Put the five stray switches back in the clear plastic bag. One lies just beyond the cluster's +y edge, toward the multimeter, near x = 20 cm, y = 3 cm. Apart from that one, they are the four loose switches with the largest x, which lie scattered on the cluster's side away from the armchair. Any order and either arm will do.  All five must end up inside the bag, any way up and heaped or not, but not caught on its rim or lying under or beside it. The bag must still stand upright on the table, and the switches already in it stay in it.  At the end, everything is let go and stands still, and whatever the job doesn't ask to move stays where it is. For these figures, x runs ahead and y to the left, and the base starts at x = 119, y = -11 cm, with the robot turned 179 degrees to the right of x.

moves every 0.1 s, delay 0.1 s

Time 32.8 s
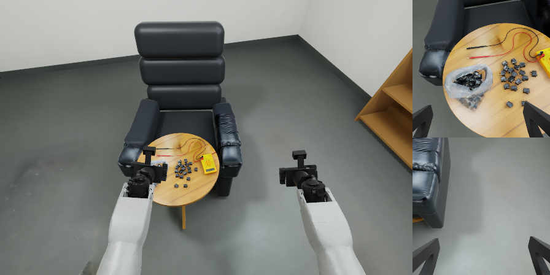C551 R588685358510562578599483500089e578652207 L442683359494563578599513497089e448652208 E500551

B519497490
B519497490
B519497490
B520496490
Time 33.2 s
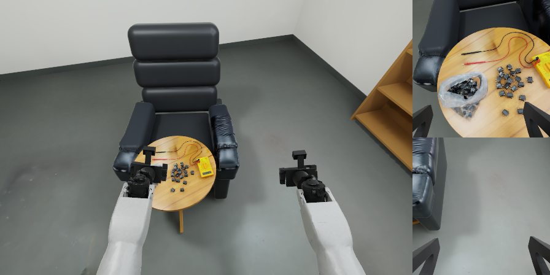C551 R591686361512562578599483499089e579652210 L446683365495563578599513496089e450652214 E500551

B520496491
B520496491
B520496491
B520496490
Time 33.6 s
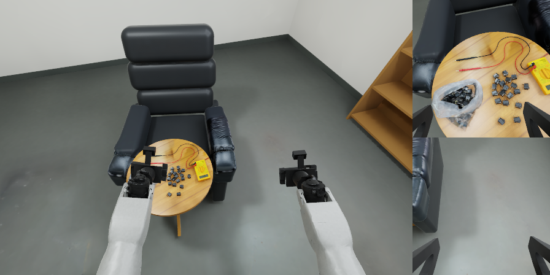C551 R593688358511562578599483499089e581655207 L447685362495563578599513496089e451655211 E500551

B519496490
B519496490
B519496490
B519497490
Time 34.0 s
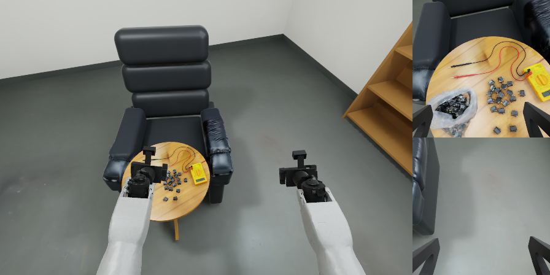C550 R593683361511562578599483499089e582650210 L447680364494563578599513497089e452650213 E500551

B520497490
B520497490
B520496491
B520496490
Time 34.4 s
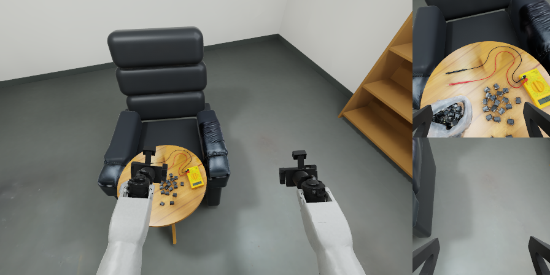C550 R587683362510562578599483501089e578650211 L441681363493563577599513498089e449650212 E500551

B520496490
B520496490
B519496490
B519496490
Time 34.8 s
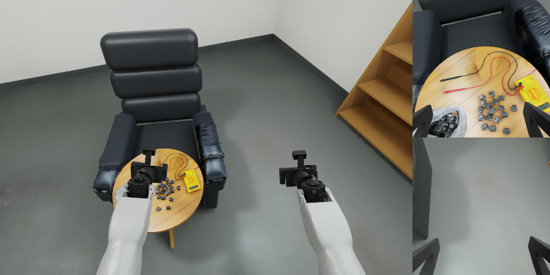C550 R589685363511562578599483500089e578652212 L443683366494563578599513497089e449652215 E500551

B519497490
B519497490
B520497491
B520496491
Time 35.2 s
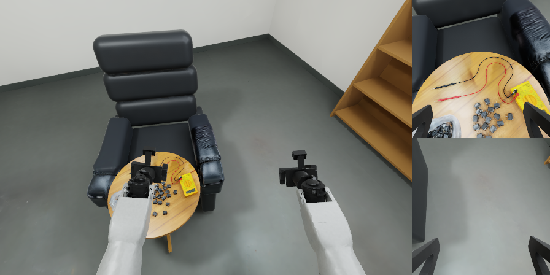C551 R590686362511562578599483499089e579653211 L445684366495563578599513496089e449653215 E500551

B520496490
B520496490
B520496490
B520497490
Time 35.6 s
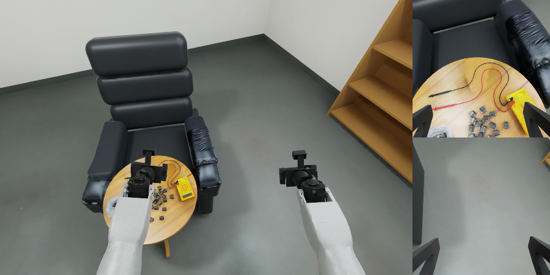C551 R588687358511562578599483500089e578654207 L443685360494563578599513497089e448654209 E500551

B519497490
B519497490
B519496491
B515497494
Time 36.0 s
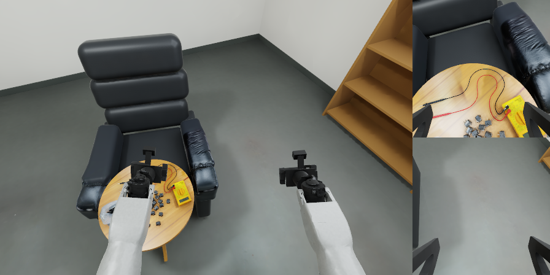C551 R590685360511562578599483499089e578652209 L444683363495563578599513496089e449652212 E500551

B510498496
B505499498
hold
hold
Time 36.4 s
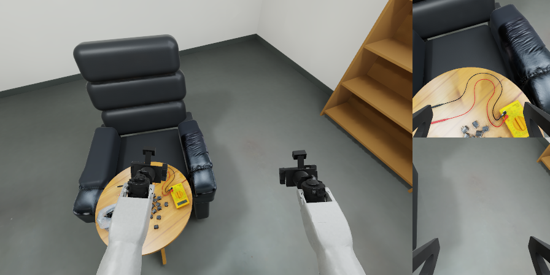C550 R588684361510562578599483500089e577651210 L442681363494563578599513497089e448651212 E500551

hold
L497506493497503501460
L495511486494507503460
L488516478490510505464
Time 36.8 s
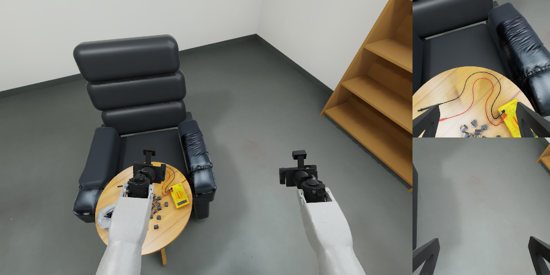C550 R588684361510562578599483500089e577651210 L443682362496564576599513494064e445650212 E500551

L483521471488512507484
L481522470488513508500
L481522471488513508500
L483521471487513507500
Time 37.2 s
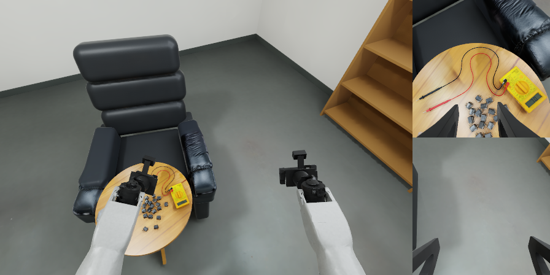C550 R588684361510562578599483500089e577651210 L439689353503575567596517477037e431647208 E500551

L482521471487513507500
L481520472488513507500
L480520472488512507500
L485513482493507505500
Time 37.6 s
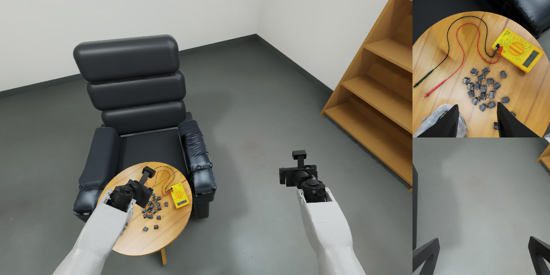C550 R588684361510562578599483500089e577651210 L436697342509585552588518456037e413641207 E500551

L487510486494506505500
L491512485493507504500
L493513483492508503500
L488506492496504503500
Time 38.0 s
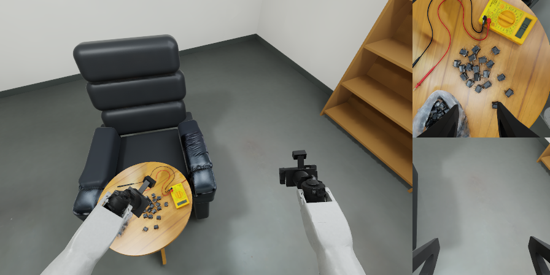C550 R588684361510562578599483500089e577651210 L434704333510591540581516444037e404636207 E500551

L489502496498503503500
L494504494497504502500
L496507492496504502500
L495506494497503502500
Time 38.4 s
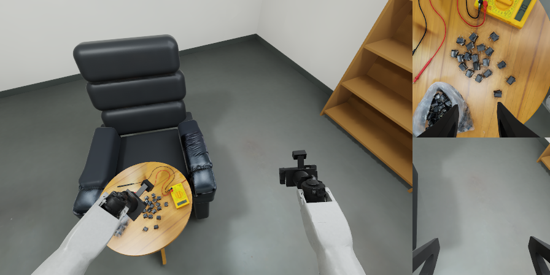C550 R588684361510562578599483500089e577651210 L430707329509594533577515438037e398632209 E500551

L494503497498502502500
L495502496498503502500
L495503495498503502500
L496503496498502501500
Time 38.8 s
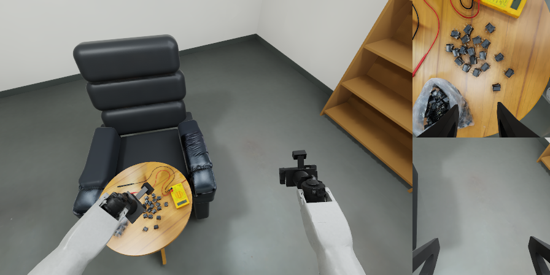C550 R588684361510562578599483500089e577651210 L429709327508595530575515435037e396631209 E500551

L496502499
L498500501
hold
hold
